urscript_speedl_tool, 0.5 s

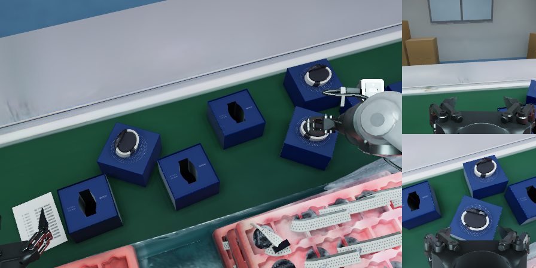R 296 849 535, -6 86 51, 100 5 3, 89. L -385 870 324, -17 28 94, 98 -1 18, 89. Camera 1036, 0 86 52, 100 0 0

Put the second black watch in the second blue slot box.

speedl(in_tool([0.009, 0.008, 0.056, -0.17, -0.22, 0.22]), a=5) # right
rq_move(0) # right
speedl(in_tool([0.000, 0.000, 0.000, 0.00, 0.00, 0.00]), a=5) # left
rq_move(0) # left
